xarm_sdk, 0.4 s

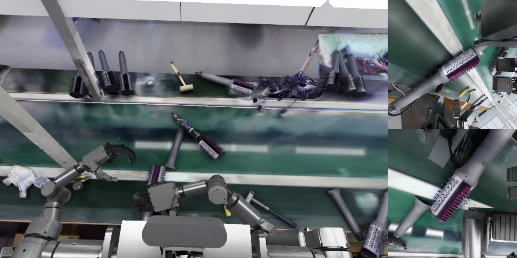R 254 123 126, 36 4 -93, -19 -98 -11, 121, tips -60 -29 152, -99 -165 147, -76 -187 143, -6 -90 65. L 351 293 181, -51 -63 -58, 83 -53 -16, 80, tips -58 69 138, -74 156 130, -54 185 130, -11 105 32. Camera -14 -9 1227, 48 -1 -87, 3 -100 2
right.set_servo_cartesian([253.8, 122.7, 125.7, -173.3, -20.0, -13.2])
right.set_gripper_position(828)
right.move_thumb(-59.7, -28.8, 151.6)
right.move_index(-99.4, -164.7, 146.6)
right.move_middle(-76.5, -187.1, 143.0)
right.move_ring(-5.5, -90.3, 64.7)
left.set_servo_cartesian([351.0, 293.5, 181.5, -164.1, 52.9, 70.5])
left.set_gripper_position(526)
left.move_thumb(-58.3, 68.8, 138.0)
left.move_index(-74.4, 156.4, 129.7)
left.move_middle(-54.0, 185.4, 129.6)
left.move_ring(-11.1, 104.9, 32.5)

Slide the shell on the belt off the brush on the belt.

right.set_servo_cartesian([276.3, 115.2, 127.0, -161.7, -18.9, -21.9])
right.set_gripper_position(849)
right.move_thumb(-59.7, -29.0, 151.6)
right.move_index(-99.1, -164.2, 146.7)
right.move_middle(-76.1, -186.7, 143.1)
right.move_ring(-5.5, -90.3, 64.8)
left.set_servo_cartesian([361.6, 276.9, 175.0, -163.5, 49.7, 71.5])
left.set_gripper_position(537)
left.move_thumb(-58.2, 69.0, 137.9)
left.move_index(-74.1, 155.9, 129.7)
left.move_middle(-53.7, 184.8, 129.7)
left.move_ring(-11.2, 104.9, 32.3)
